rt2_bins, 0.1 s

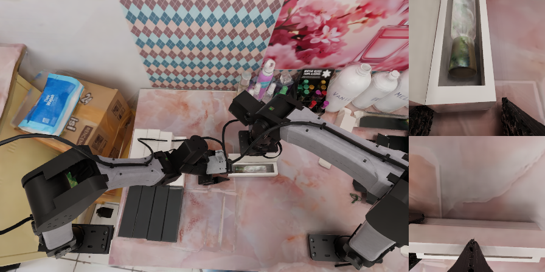R 269 -131 87, 0 0 -100, 6 -100 0, 0. L 219 -54 14, 2 -80 -60, -100 -3 1, 56. Camera 63 2 728, 36 2 -93, 3 -100 -1

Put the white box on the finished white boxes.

0 128 128 128 128 128 128 255 128 128 128 128 128 128 117
